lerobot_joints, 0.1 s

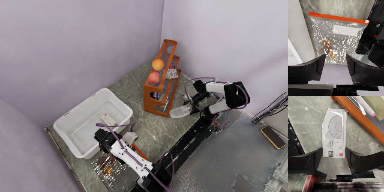R joints -24 69 23 -47 -44 -95, 158 -272 19, 25 65 -72, 94 -35 1, 83. L joints 8 73 65 -83 17 93, 191 317 155, 3 -30 -95, -100 -10 0, 73. Camera -76 389 1049, 43 -39 -81, -68 -74 0
{"right_j1.pos": -23.7, "right_j2.pos": 69.4, "right_j3.pos": 23.4, "right_j4.pos": -47.4, "right_j5.pos": -44.2, "right_j6.pos": -95.0, "right_grip.pos": 92, "left_j1.pos": 8.2, "left_j2.pos": 73.2, "left_j3.pos": 64.5, "left_j4.pos": -82.8, "left_j5.pos": 16.6, "left_j6.pos": 92.7, "left_grip.pos": 81}

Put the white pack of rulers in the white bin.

{"right_j1.pos": -22.2, "right_j2.pos": 73.6, "right_j3.pos": 26.7, "right_j4.pos": -55.8, "right_j5.pos": -43.4, "right_j6.pos": -108.4, "right_grip.pos": 75, "left_j1.pos": 8.2, "left_j2.pos": 73.2, "left_j3.pos": 64.5, "left_j4.pos": -82.8, "left_j5.pos": 16.6, "left_j6.pos": 92.7, "left_grip.pos": 81}
